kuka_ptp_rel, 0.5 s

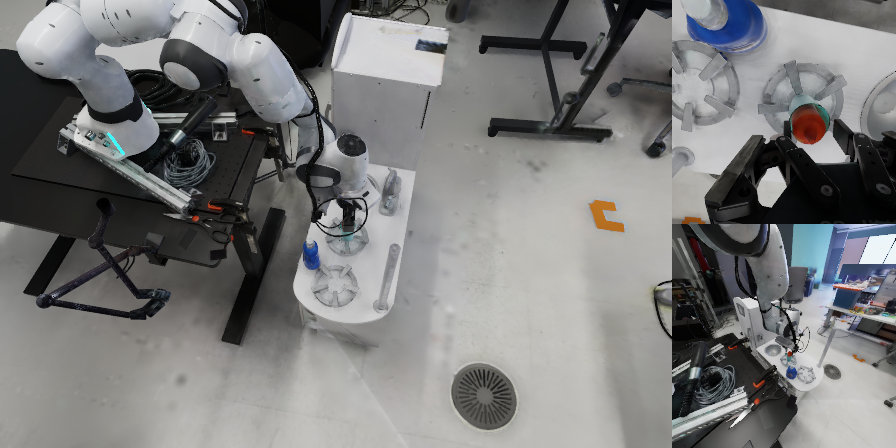R joints -4 66 5 -96 -17 162 -1, 605 28 99, 0 0 -100, -25 97 0, 50. Camera 760 -675 1266, -14 50 -85, 96 27 0

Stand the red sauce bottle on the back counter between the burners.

PTP_REL {A1 0.00, A2 -0.11, A3 0.00, A4 -0.10, A5 0.02, A6 -0.02, A7 0.00}
GRIP(51.3)
